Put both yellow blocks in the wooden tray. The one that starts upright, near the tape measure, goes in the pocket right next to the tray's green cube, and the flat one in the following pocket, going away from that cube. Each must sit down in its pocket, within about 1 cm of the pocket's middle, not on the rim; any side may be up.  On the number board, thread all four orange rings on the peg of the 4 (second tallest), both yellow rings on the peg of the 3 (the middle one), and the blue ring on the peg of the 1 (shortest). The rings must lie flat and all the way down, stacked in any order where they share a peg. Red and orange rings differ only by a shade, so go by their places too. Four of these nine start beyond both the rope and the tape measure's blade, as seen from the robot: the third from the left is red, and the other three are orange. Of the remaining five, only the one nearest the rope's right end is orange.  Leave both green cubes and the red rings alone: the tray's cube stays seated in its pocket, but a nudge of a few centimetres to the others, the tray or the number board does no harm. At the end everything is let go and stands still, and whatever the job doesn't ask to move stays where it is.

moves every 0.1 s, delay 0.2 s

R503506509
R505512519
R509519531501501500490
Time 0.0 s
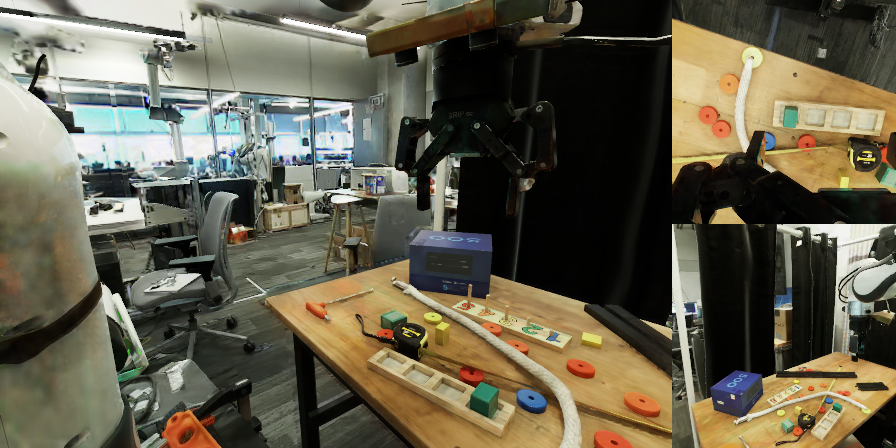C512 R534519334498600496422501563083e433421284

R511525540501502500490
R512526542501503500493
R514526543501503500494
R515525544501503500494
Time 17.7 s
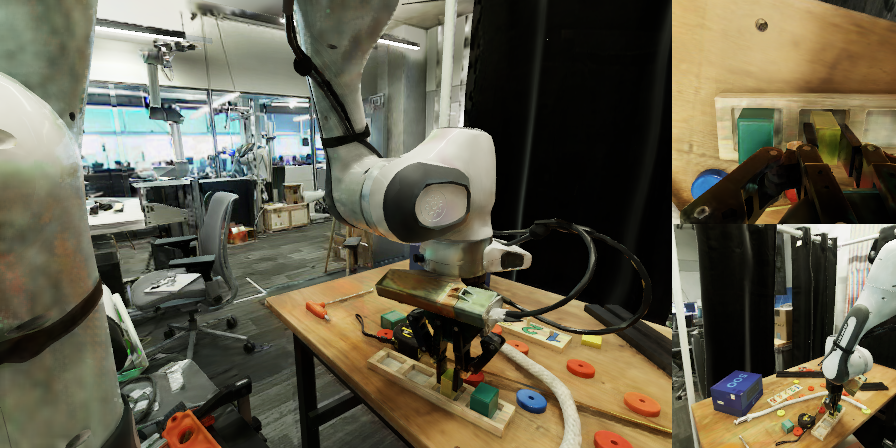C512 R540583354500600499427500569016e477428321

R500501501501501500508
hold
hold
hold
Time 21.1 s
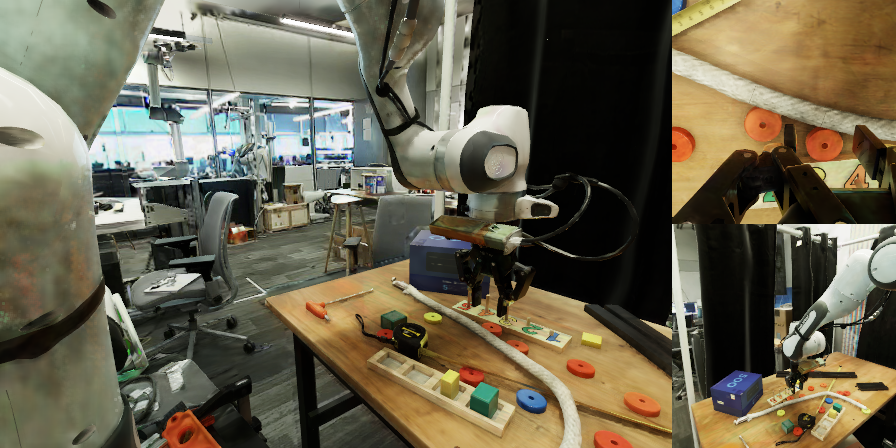C512 R571573391501600502445499584042e489441335

R508509512497505501505
R506509509497505501500
R504509508497505501500
R503508508497505501500
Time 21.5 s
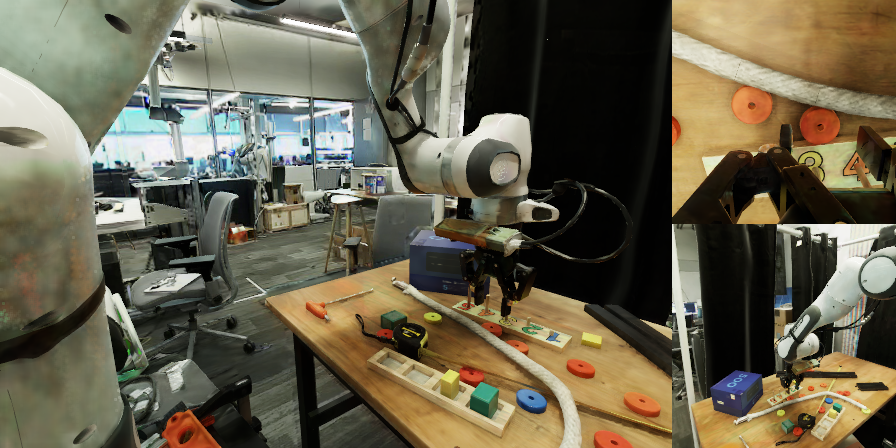C512 R574576395501600502447499585048e491445338

R502507507497504501500
R502506507498504501500
R502504506498504501500
R501502505497503501500
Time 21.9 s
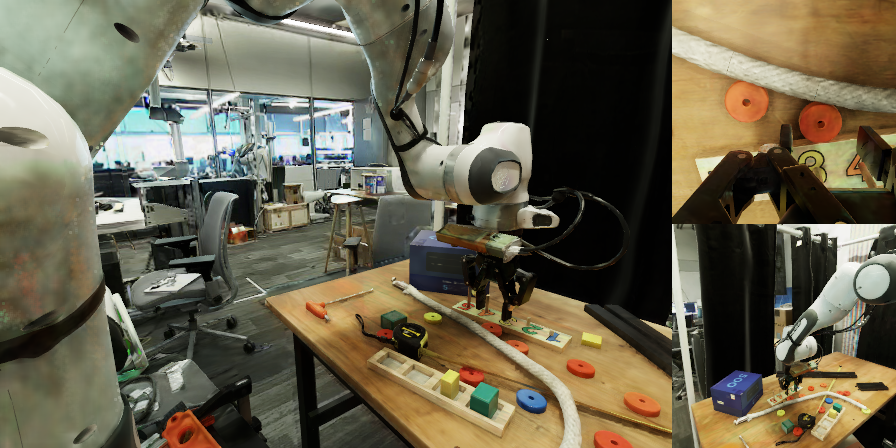C512 R576579397501600502449499586048e493448340

R500500504497503501500
R499499503497503501500
R498498502497503501500
R497498502497503501500
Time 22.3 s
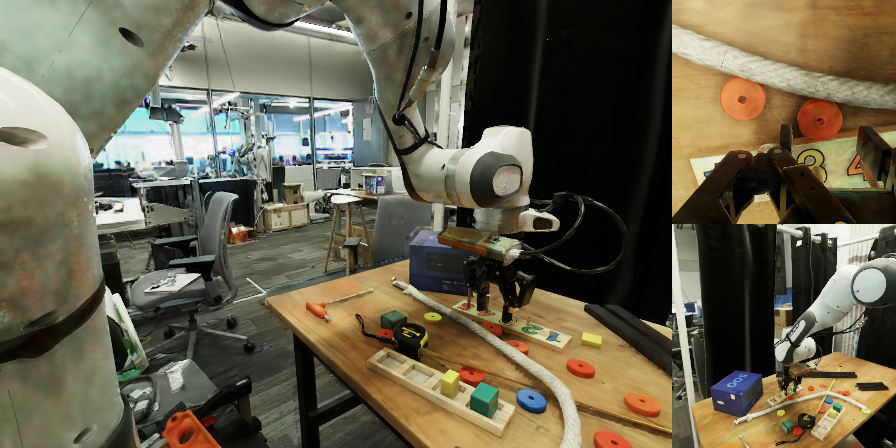C512 R576580398501600502450499586048e494449341

R497498501497503501500
R498498501498502500500
hold
hold
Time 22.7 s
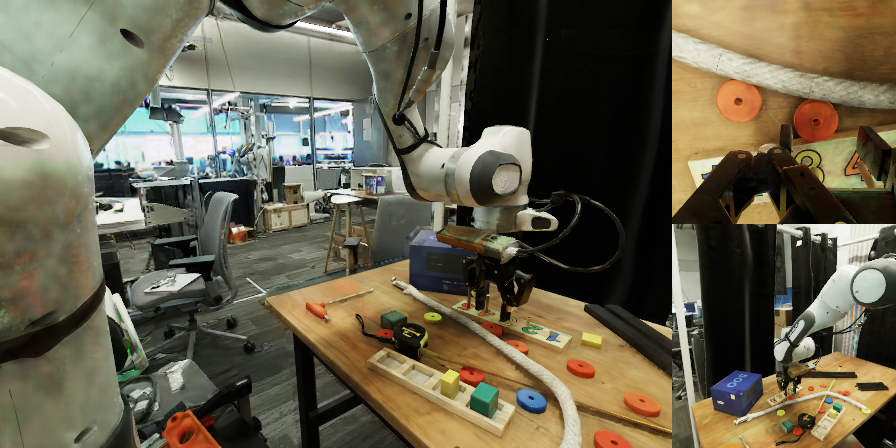C512 R575579398499600501452499587048e493449341

R501500497
R502500498
R501500498
hold
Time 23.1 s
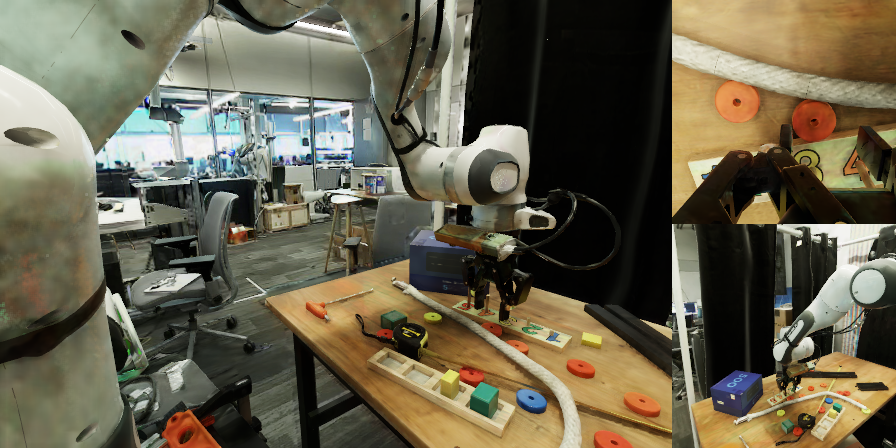C512 R576579398500600500452500588048e493449342

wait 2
R501502500499496500500
R502504500500493500500
R502505501500494500500
R501506501500495500500
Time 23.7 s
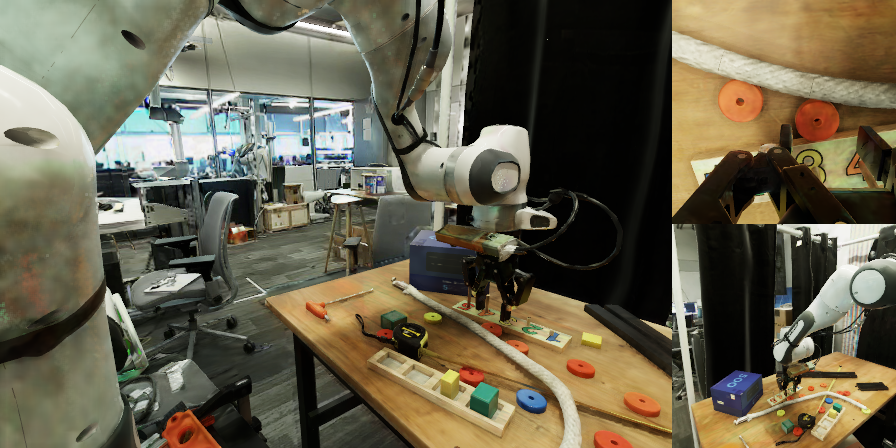C512 R576579398500600499451501587048e493449342

R501507502501496500500
R501507502501497500500
R502506502501497500500
R502506503502497500500
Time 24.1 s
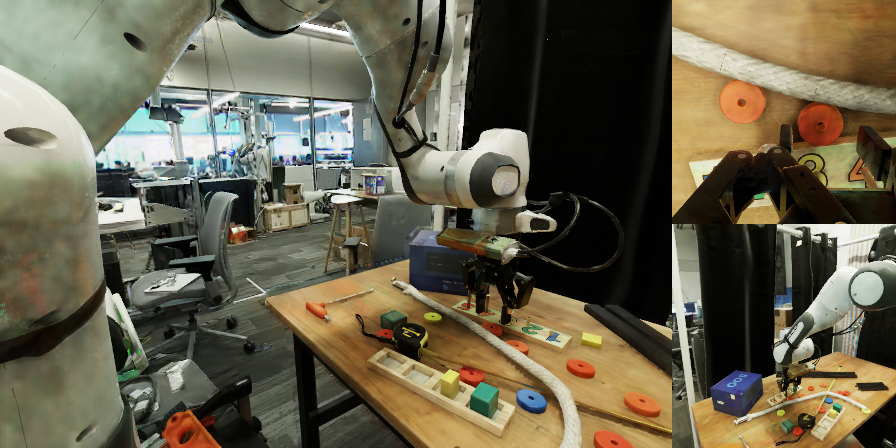C512 R576581397500600498449501586048e494450343

R502506503502497500500
R502507503502497500500
R503507503502498500500
R503507503502498499500
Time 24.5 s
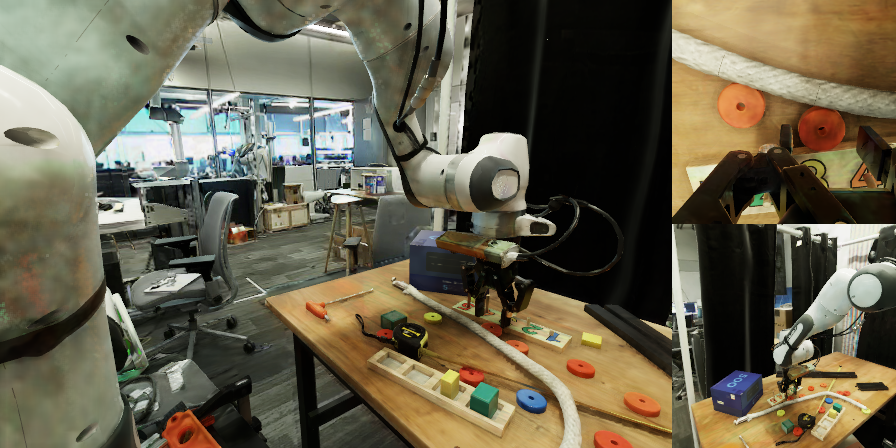C512 R575583397499600498449502586048e494451343

R503507504502498499500
R503507504502498499500
R503507504503498499500
R502507503503498499500
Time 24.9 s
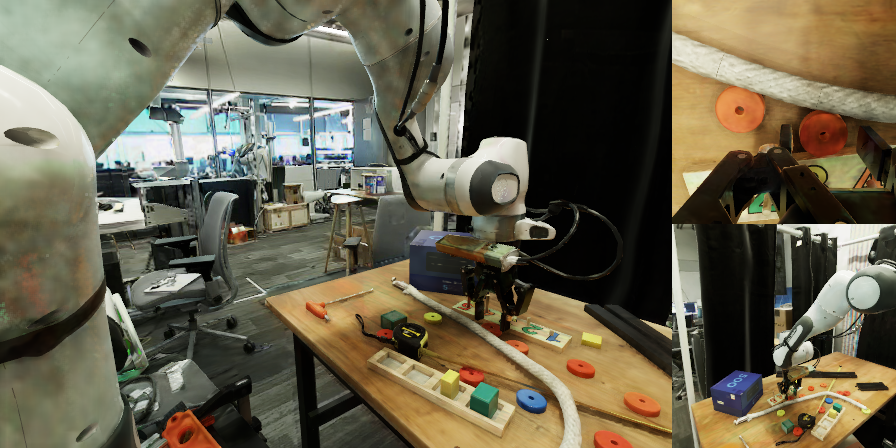C512 R575585397499600497449502586048e495452344

R502507503503498499500
R501507502503498499500
R501505503503498499500
R501503503503498500500
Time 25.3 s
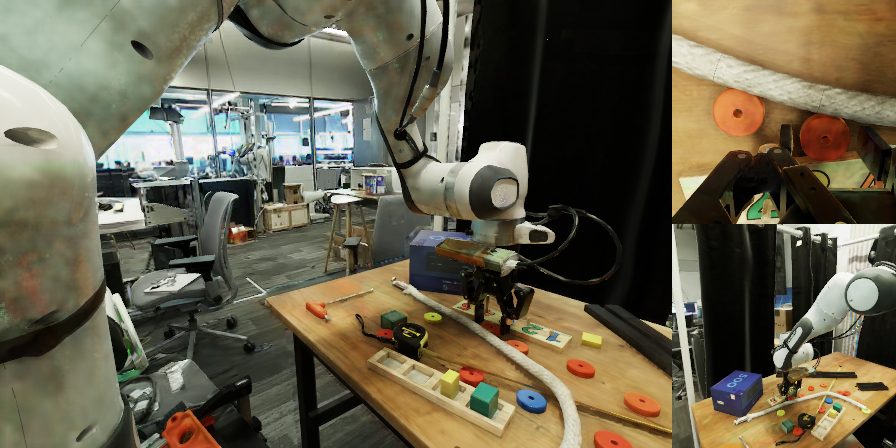C512 R575586397499600497449502586048e495453344

R501502503503498500500
R501501503503498500500
R501501503503498500500
R502501503503498500500
